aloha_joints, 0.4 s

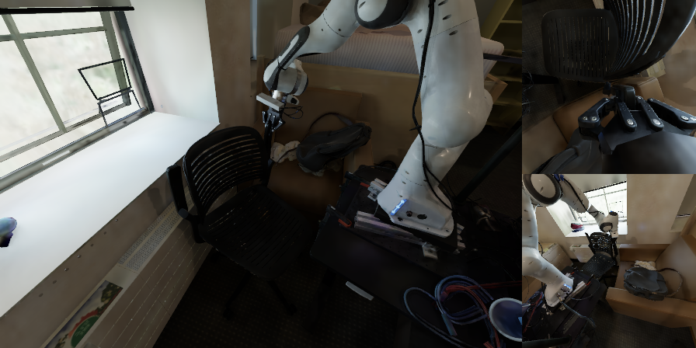R joints -10 34 -4 -110 33 145 55, 631 -125 101, 15 24 -96, 98 -15 11, 25. Camera 117 689 620, 43 -63 -64, -82 -58 2
[-0.181, 0.591, -0.077, -1.915, 0.573, 2.531, 0.964, 0.29]

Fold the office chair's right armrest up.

[-0.166, 0.628, -0.110, -1.844, 0.511, 2.423, 1.039, 0.70]
